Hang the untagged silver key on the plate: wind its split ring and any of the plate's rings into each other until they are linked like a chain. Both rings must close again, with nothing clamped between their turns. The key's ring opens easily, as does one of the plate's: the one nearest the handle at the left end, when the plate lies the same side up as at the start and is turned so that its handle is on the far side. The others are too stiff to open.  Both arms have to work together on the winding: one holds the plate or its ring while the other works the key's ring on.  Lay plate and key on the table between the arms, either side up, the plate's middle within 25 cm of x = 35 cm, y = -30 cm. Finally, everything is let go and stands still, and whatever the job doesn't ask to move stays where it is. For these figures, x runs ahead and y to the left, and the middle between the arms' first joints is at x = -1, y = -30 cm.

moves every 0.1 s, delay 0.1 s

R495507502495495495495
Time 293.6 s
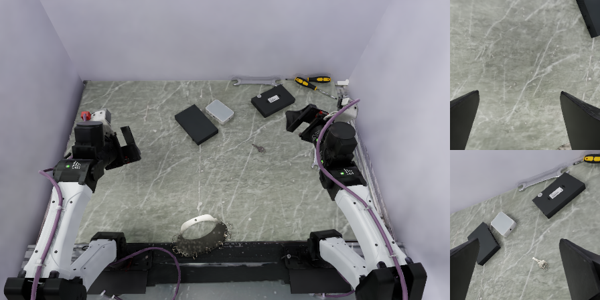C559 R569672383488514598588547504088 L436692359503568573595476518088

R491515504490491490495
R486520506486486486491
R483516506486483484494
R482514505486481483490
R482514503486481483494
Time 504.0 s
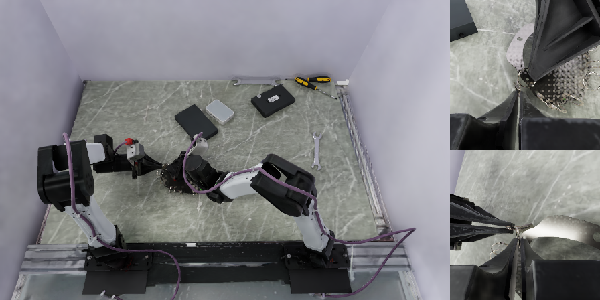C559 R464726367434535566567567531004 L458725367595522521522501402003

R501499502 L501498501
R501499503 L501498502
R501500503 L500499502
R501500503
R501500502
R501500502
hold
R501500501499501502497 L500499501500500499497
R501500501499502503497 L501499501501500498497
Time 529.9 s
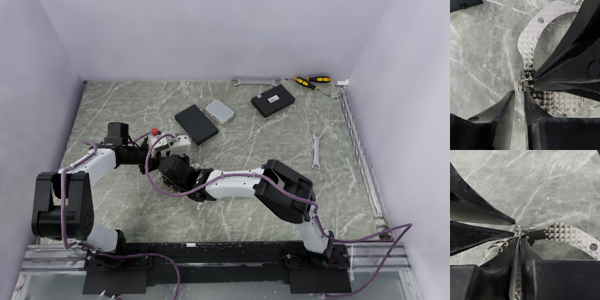C559 R465721367458546578590525535004 L461723368575559530538499407011

L502499501
L502499500
L502499500
hold
hold
hold
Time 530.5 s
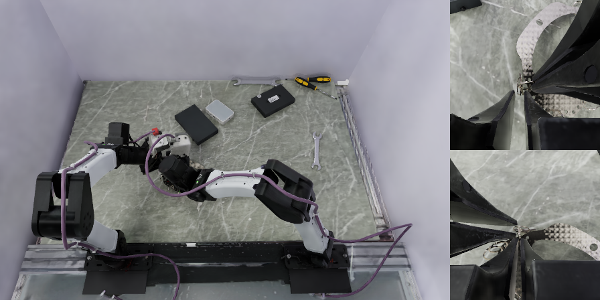C559 R465721367458546578590525535004 L462723368575559530537499407011

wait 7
L499499501500500500495
L500499501500500500495
hold
hold
hold
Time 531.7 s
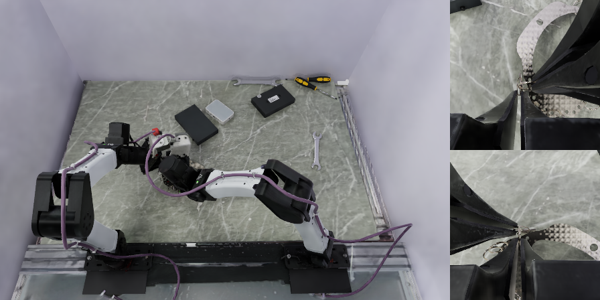C559 R465721367457546578590525535004 L462723368575559530537499407005

hold
L500499501500500500495
L500499501500500500495
hold
hold
hold
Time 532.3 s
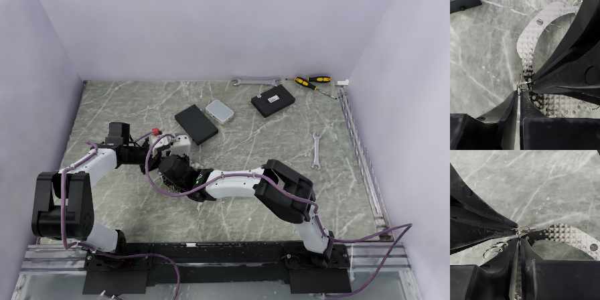C559 R465721367457546578590525535004 L462723368575559530537499407004

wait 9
L499500501
L499500500
L498499500
L497499500
L497499500
L496499499
R500501500499501502497 L496499499501500498496
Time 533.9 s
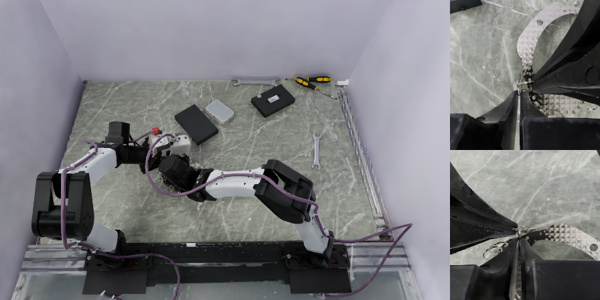C559 R465720367457545578590525534004 L462723368575559529537499407004

R500501500499502504497 L497498498501500496496
R500501500499503506497 L496498498502500495496
R500501499498504508497 L496498498502500493496
R502502499498504509497 L497499497503500492496
R502503499497504509497 L498499496503500491496
